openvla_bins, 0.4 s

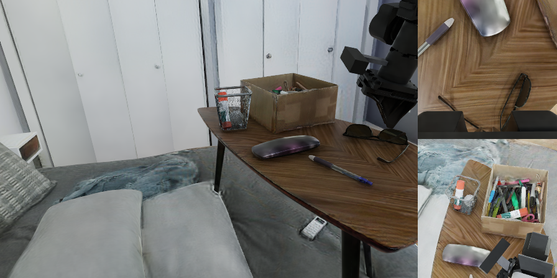R 392 -38 611, -16 81 57, 18 -54 82, 13. Camera 304, -6 -92 -39

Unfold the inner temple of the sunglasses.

134 125 132 147 146 141 50
